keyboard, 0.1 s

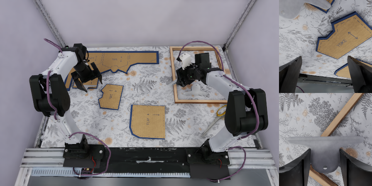R 218 758 510, -45 73 52, 78 4 62, 51. L -276 754 474, 6 100 6, 86 -9 50, 86. Camera 855, -2 87 49, 100 2 0

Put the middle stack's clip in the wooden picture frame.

R> d26 w8 e5 x41 L> a12 f1 w4 i1 e6 j1
